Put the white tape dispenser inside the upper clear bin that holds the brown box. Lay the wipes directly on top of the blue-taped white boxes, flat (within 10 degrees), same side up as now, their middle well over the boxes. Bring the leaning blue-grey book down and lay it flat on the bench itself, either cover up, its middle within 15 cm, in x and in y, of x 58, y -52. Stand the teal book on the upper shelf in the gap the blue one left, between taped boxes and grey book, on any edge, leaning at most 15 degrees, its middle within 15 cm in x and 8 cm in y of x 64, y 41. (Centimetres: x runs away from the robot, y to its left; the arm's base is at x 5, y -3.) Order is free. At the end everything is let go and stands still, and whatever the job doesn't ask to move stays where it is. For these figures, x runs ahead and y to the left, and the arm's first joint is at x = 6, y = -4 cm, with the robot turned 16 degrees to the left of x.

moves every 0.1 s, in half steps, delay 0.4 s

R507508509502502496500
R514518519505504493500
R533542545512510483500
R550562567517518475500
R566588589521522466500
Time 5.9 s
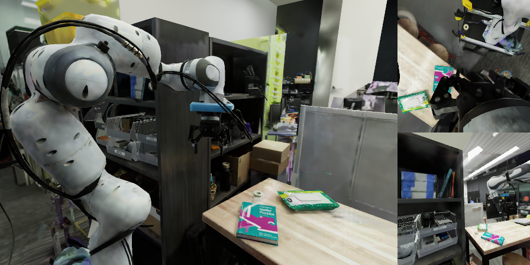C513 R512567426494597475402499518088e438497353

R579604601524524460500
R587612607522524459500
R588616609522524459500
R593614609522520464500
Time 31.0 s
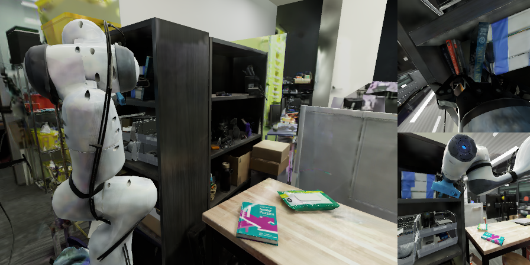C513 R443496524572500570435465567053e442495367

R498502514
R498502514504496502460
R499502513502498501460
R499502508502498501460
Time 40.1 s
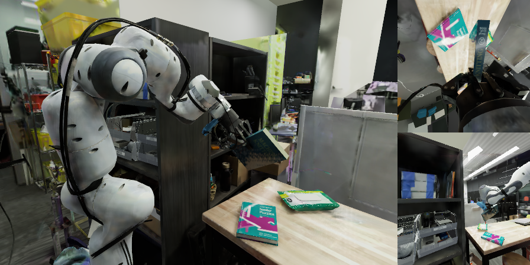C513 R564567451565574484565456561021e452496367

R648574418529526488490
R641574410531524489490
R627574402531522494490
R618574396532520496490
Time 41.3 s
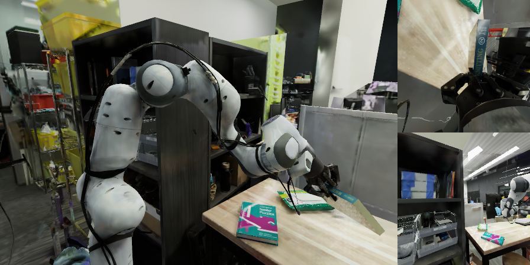C513 R623597404567574495574434514021e479504388

R512578468512504503490
R506594492509502504490
R503600514507500503490
R500598526507500503490
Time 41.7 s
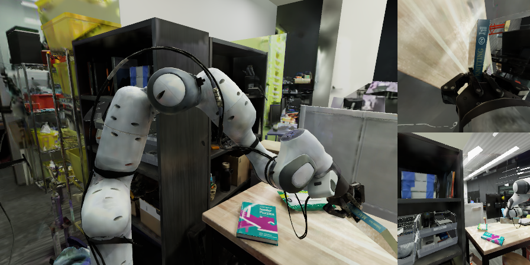C513 R628604387565576499576435506021e487508382

R500586526506500502490
R501574524
R500560522
R500552522
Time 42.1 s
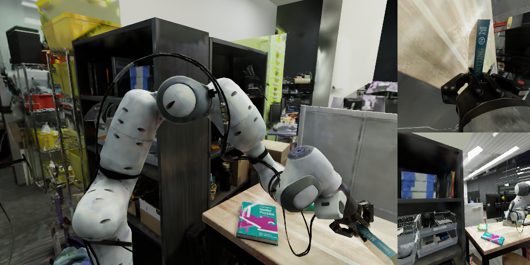C513 R629617383565576500576435504021e493512379

R498540521
R496532520
R495520522
R495514522
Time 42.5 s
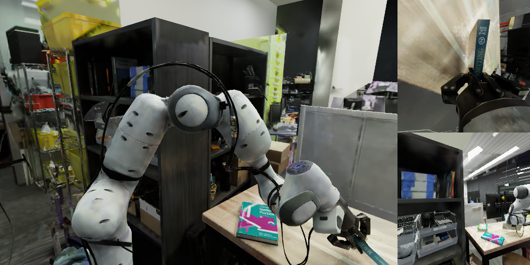C513 R630626384565576501576435504021e498517380

R493510521
R493508521
R491510520
R491510520
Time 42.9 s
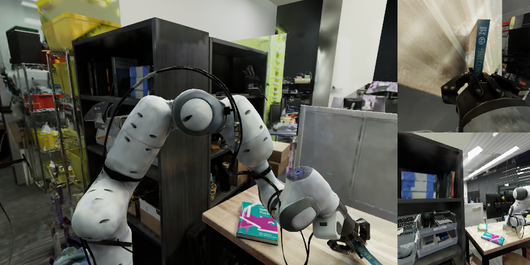C513 R630629384565576501576435504021e500519380

R491510520
R492508514
R492506508
R495502502
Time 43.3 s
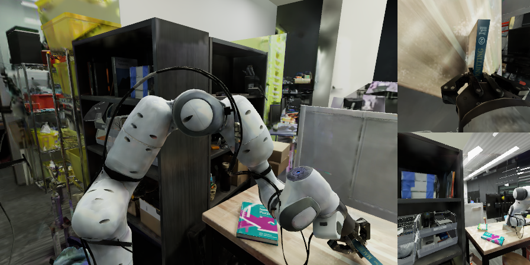C513 R630629385565576501576435504021e500519380

R496500498
R495498496
R495498496
R495498496
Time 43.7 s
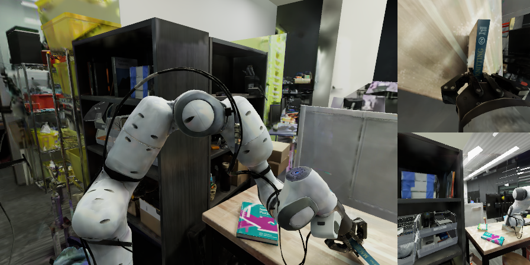C513 R630630387564577502577436503021e501519381

R495498496
R495498496
R496498498
R496498498
R497498501
R497498501
R493502501500500500525
R491504501500500500525
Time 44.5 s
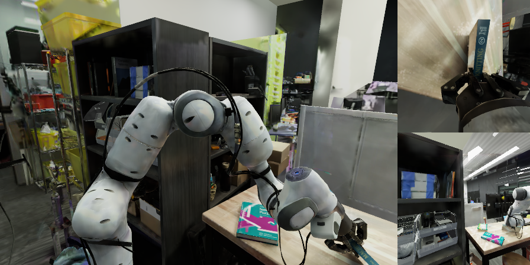C513 R630630386564577502577436503021e501519381

R483514499500500500535
R472526499501500503528
R461540499501500503523
R455550498501500503514
R451554498501500503506
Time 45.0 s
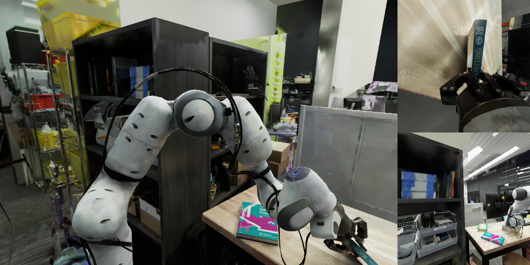C513 R629630386565576502576435503037e501519381

R452558499
R452558501
R454556502
R454550502
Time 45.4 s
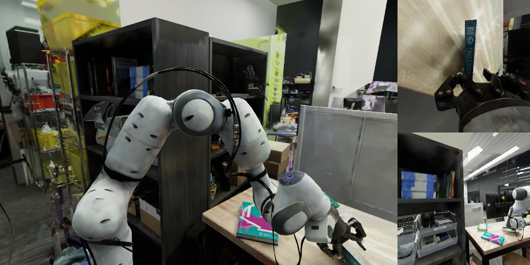C513 R624634386565576502576435503060e500519381

R454546502
R456524501
R458504502
R467470501
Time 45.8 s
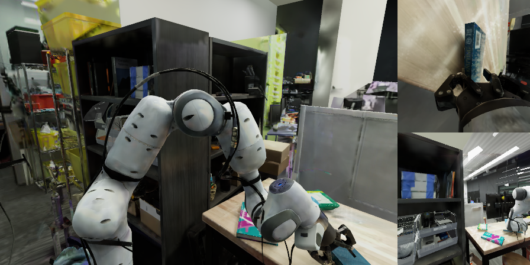C513 R617639386565576502576435502060e500519381

R473444502
R478424510494494508500
R480418517491488511500
R471438542481472518509
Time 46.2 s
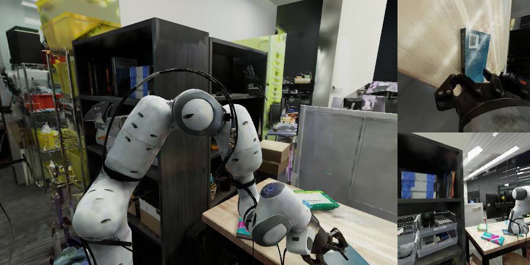C513 R613639386566575502575434502060e498517381

R463460562474458521509
R452494586464440524513
R446516601457428523505
R442532610454418522509
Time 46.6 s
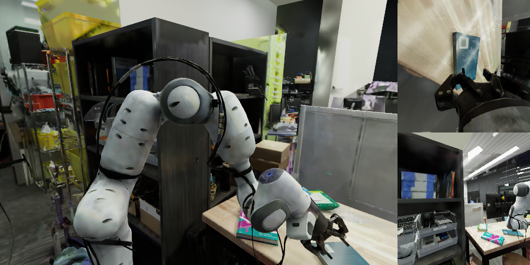C513 R613625388567574503574433509061e491511381

R441538614455414520500
R441540612456410516509
R445538609458410512505
R450536607459408511508
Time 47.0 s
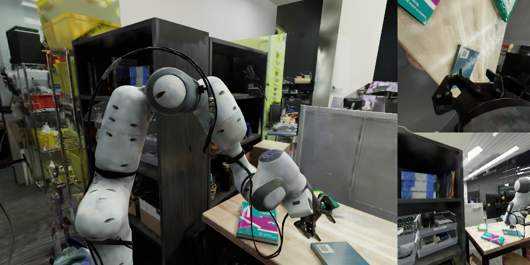C513 R607622403559580509570444544074e484506381

R452536608461408510500
R455536611462406508500
R460536613465406507500
R467538614467406506500
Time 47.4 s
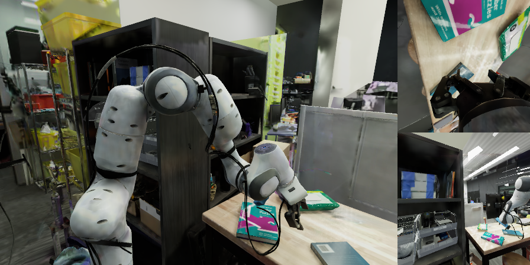C513 R598625422549585517543459581084e483505381

R470540616468404508500
R473538615470404509500
R477536616470404509500
R479534615472406510500
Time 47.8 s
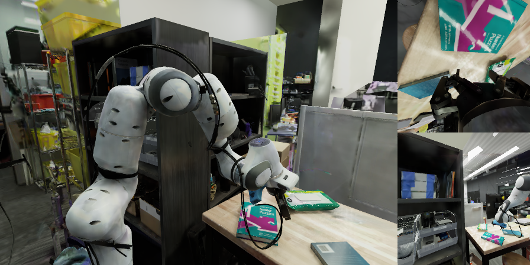C513 R590627438540589521505475597087e483506382

R481532616474406511500
R481532616474406511500
R482532618476404509500
R488530610478412510500
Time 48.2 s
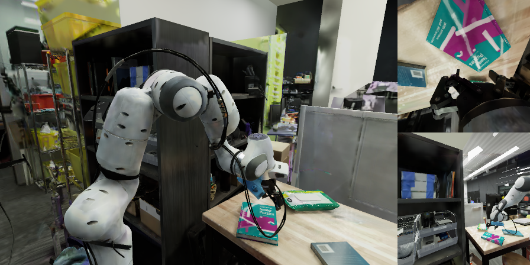C513 R581631457526594522453492588087e488509383

R493528599483420510500
R503526575487440510500
R510524552491456507500
R518522529493474506500
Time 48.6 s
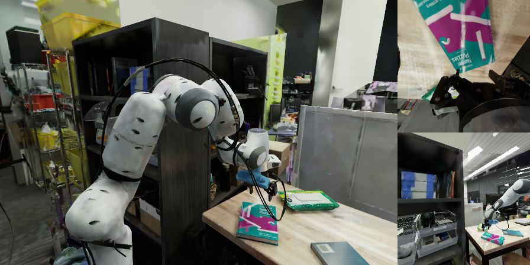C513 R574633474513597518417501556087e494514386

R520518513496488505500
R523514503498496506500
R520512500
R518512499
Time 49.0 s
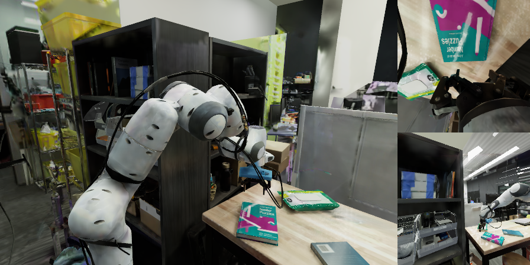C513 R571634484506599515405501531087e499519390

R516512498
R515510500
R513508501
R506504501
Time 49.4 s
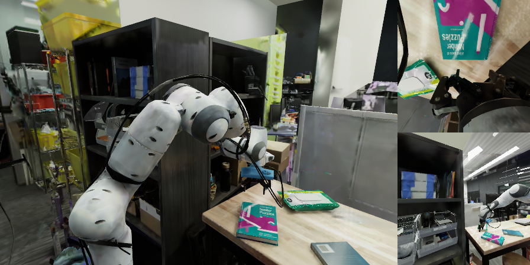C513 R572635484505599515404501529087e500521391

hold
hold
R496496498
R496496498
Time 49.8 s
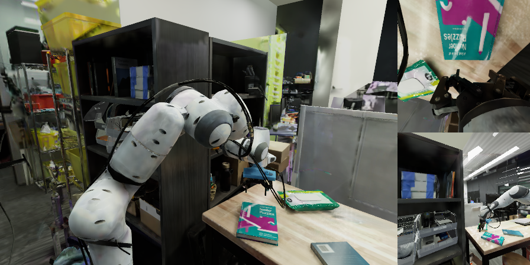C513 R574637484504599514404499529087e503523391

R497498497
R498498495
R498498495
R498498495
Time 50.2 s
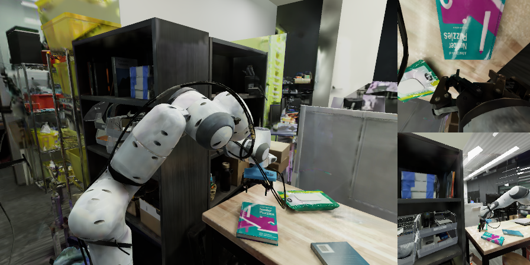C513 R574637485503599515404499529087e503524390

R498498495
R498498495
R498506495
R497512497
R496532498
R494550499
R494568504
R497580512
R499576513
R500568511
R499548493
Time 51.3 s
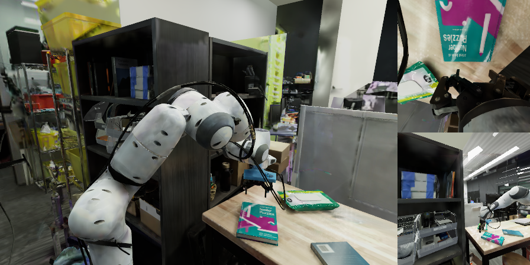C513 R573640483503599513404499529087e504525391

R495532476503506497500
R490518448502508496500
R483514419499512497500
R475512391496514498500
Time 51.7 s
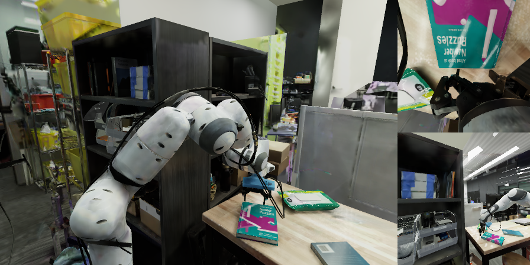C513 R572649482502599513404498529087e506527391

R466510375496516498500
R464508380498514499500
R459504391498512499500
R461502418500510500500
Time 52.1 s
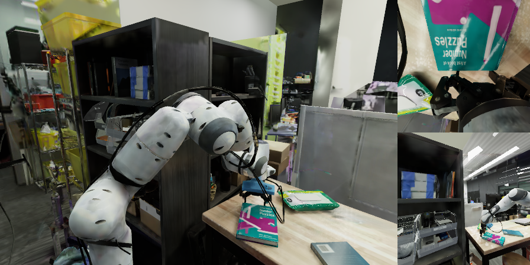C513 R572650477504599514405499532087e505526389

R466500442
R474500465
R479500478
R484502487
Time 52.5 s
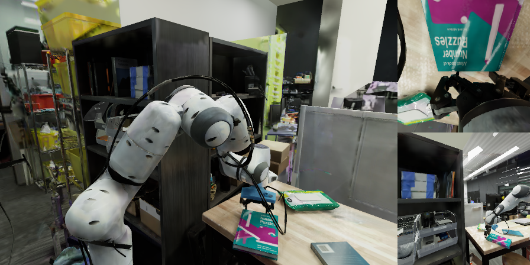C513 R570651463505599513407500537087e501520384

R487502490
R487502490
R487502490
R489502491
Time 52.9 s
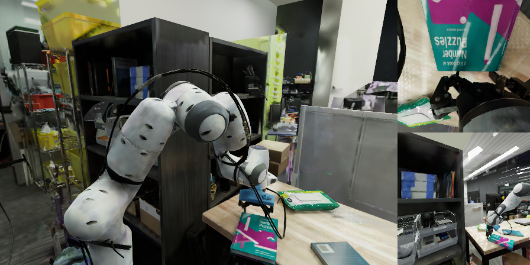C513 R568651459506599512407501537087e499518383

R491502492
R496502494
R499502497
hold
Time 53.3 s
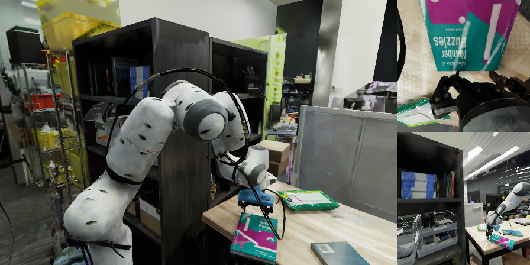C513 R567651459505599513408500538087e499517382

hold
hold
hold
hold
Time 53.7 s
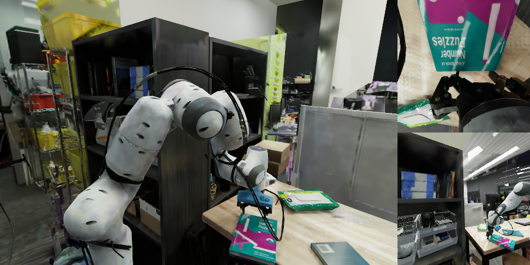C513 R566651458505599513408500538087e498516382

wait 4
R503492503
R505482504
R503456508498500499500
R503432512494500498500
R495420513484500491500
R487414516476500485500
R469434513463502474500
R457454503452506464500
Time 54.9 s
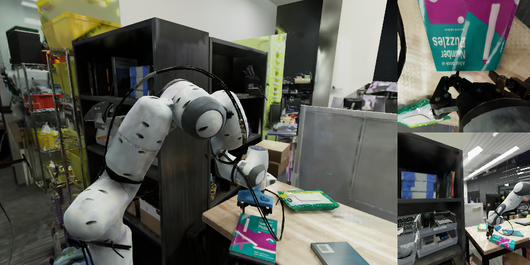C513 R566649458505599513408500539087e496515383

R446472488446508453493
R441480475444510448493
R435476459447512440491
R431470449449512435500
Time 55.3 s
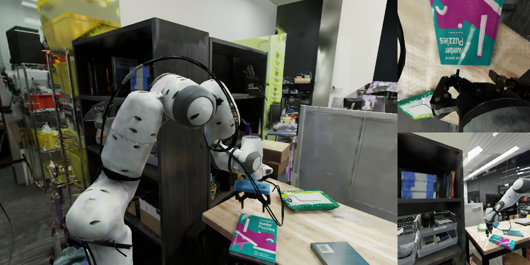C513 R563641458513599498408513538087e489510388

R417464434457508427494
R406460425463504423500
R398468413472498423500
R395476405478494423500
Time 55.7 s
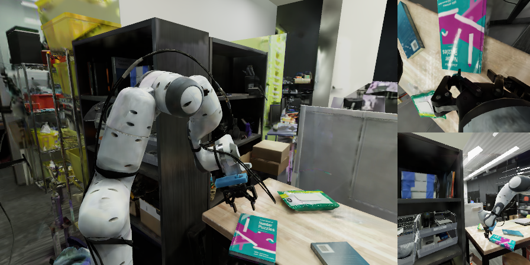C513 R553641452536588468417546533077e480507396

R413496402485486424500
R432512404488480425500
R471526416493474434500
R499542430497470442500
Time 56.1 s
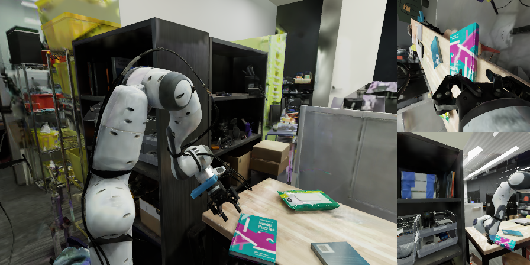C513 R537639438561561450440577521074e472505401

R536548452503474458500
R558550466506478470500
R572546483507484483500
R579538494508488491500
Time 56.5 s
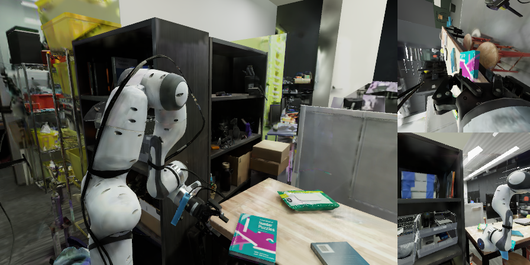C513 R529640419582531452469595508074e471507407

R572530505509492495500
R564526512510494498500
R550524521509496499500
R537526526510496502500
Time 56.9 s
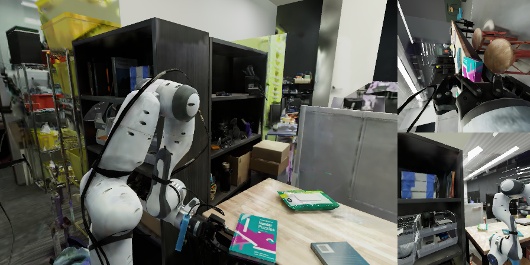C513 R537645409588520458480598505074e479513411

R523528532510494502500
R516528535509494504500
R511528535509494504500
R511526535509494504500
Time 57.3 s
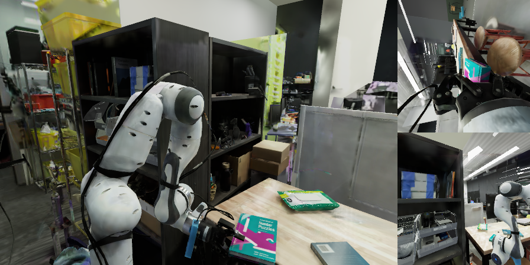C513 R545645406589518458482598505074e482515411

R511526535509494504500
R511526535509494504500
R508522527508496501500
R503518519506498501500
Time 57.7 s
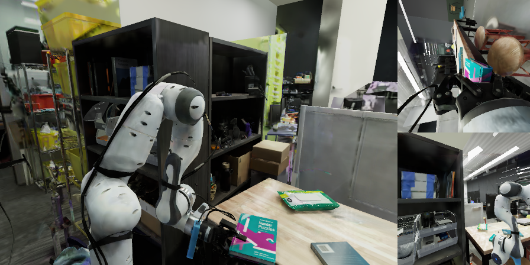C513 R545645406589518458482598505074e483515411

R500512511
R498506506
hold
R498494499
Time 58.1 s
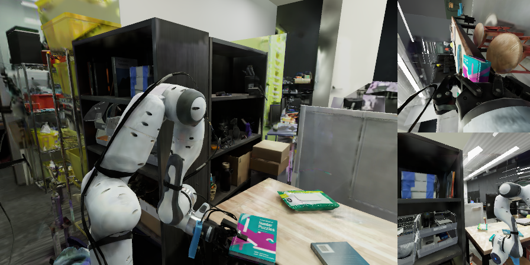C513 R547648410590520461481598507074e484516411

R498492499
R499492497
R499492497
R499492497
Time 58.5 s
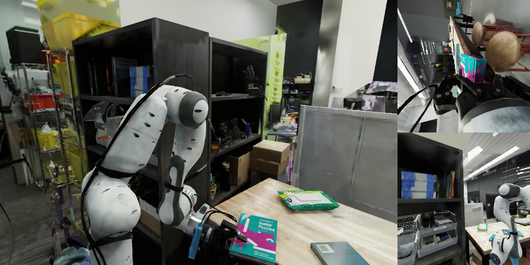C513 R547649411590521461480598508074e485517412

R499492497
R499492497
R499492497
R499492497500500500460
R499494497500500500460
R499494497500500500460
R499496497500500500460
R498498499500500500460
R498500499500500500460
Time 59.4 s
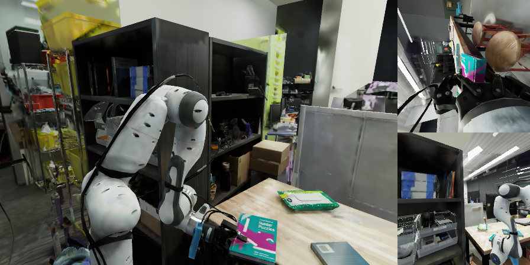C513 R547649411590521461481598508063e485517412

R500500500500500500464
R499506502501500503467
R497510501501500503467
R497512501500502504468
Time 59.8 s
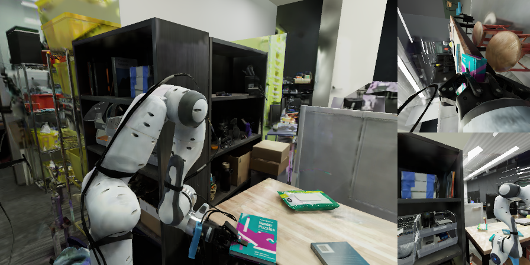C513 R547648410590520461482598508033e485517411

R497512501
R497512501
R497512501
R497512501
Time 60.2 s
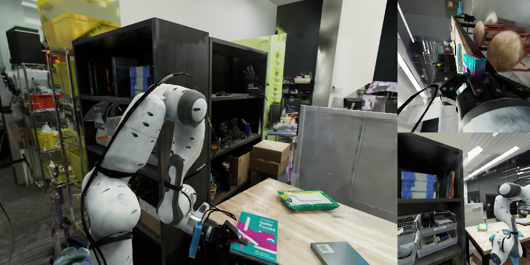C513 R547647410590520461482598508031e484516411

R498502499499502502490
R496490498
R495462496497502497490
R492432494496500494490
R486394496493500491490
R478364500490500487471
R464340517484498491475
R460308533479496489475
R452286556475492492475
R442272569473490493490
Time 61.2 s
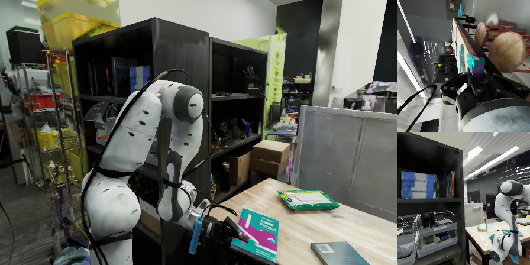C513 R546641410589520459481598507025e478511408

R431268570472486495490
R422270565471484496490
R417276556471482496490
R412280547471480496490
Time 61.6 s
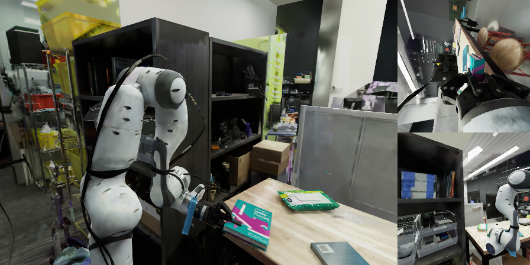C513 R539624418588521458475597496025e462502399

R410282538472478495490
R408286532472478495490
R403288524470476494490
R399292518468476493490
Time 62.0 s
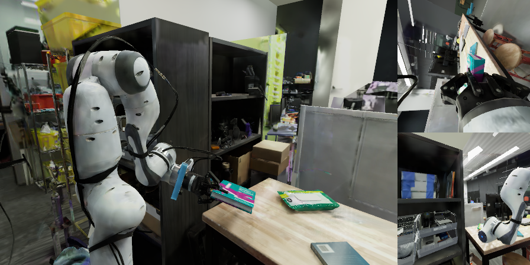C513 R527601432591522464469593480025e441496382

R393292506465476491490
R389294500465478491490
R381296493463478491490
R379300488463480491490
